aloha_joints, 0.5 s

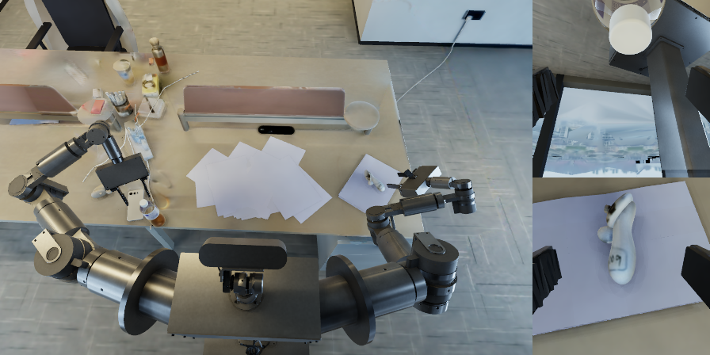R joints 140 -75 -16 -99 -11 130 -107, 523 -602 145, 45 47 -76, 72 -69 0, 75. L joints -4 22 -5 -105 -126 107 -91, 332 483 259, -51 -26 -82, 45 -89 0, 80. Camera -166 -46 1362, 49 2 -87, 4 -100 0
[-0.075, 0.390, -0.091, -1.836, -2.198, 1.868, -1.584, 0.83, 2.436, -1.306, -0.271, -1.733, -0.193, 2.268, -1.871, 0.78]

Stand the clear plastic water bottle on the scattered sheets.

[0.023, 0.379, -0.046, -1.836, -2.110, 1.776, -1.507, 0.83, 2.436, -1.306, -0.271, -1.733, -0.193, 2.268, -1.871, 0.78]
